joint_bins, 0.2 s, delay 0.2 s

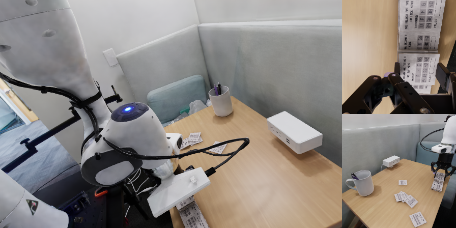R joints -18 32 7 -155 -12 189 -92, 347 -20 34, 0 10 -100, -100 -1 0, 54. Camera 379 -370 503, 11 87 -49, 87 -32 -37

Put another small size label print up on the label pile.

127 125 130 126 129 127 130 225
